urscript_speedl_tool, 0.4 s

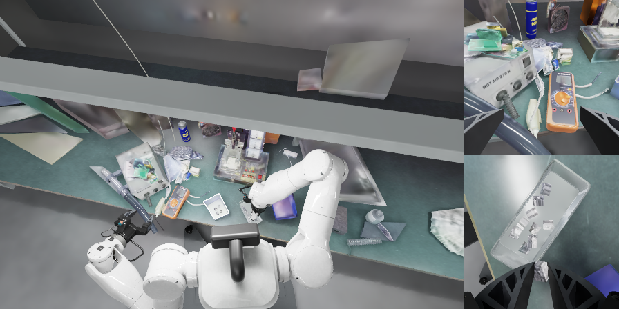R 107 1179 319, -1 100 0, 44 1 90, 13. L -439 1061 274, 24 58 78, 96 -1 -29, 90. Camera 1273, -2 87 49, 100 2 0

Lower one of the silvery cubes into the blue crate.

speedl(in_tool([-0.195, 0.173, -0.046, -0.01, -0.01, 0.06]), a=5) # right
rq_move(255) # right
speedl(in_tool([0.000, 0.000, 0.000, 0.00, 0.00, 0.00]), a=5) # left
rq_move(0) # left
